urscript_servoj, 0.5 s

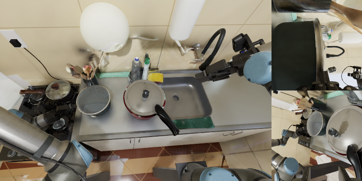R joints -96 -72 -112 -88 140 -16, 361 -282 471, 10 75 -66, 17 -66 -73, 47. L joints -33 -140 -113 -118 36 98, 442 342 107, 37 -92 12, -4 11 99, 0. Camera 88 4 862, 51 -7 -86, -8 -100 3
servoj([-1.6830, -1.2511, -1.9608, -1.5286, 2.4348, -0.2767]) # right
rq_move(117) # right
servoj([-0.5819, -2.4402, -1.9645, -2.0608, 0.6318, 1.7096]) # left
rq_move(254) # left

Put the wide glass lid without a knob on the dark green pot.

rq_move(116) # right
servoj([-0.4638, -2.3650, -1.9521, -2.1254, 0.7487, 1.6794]) # left
rq_move(97) # left
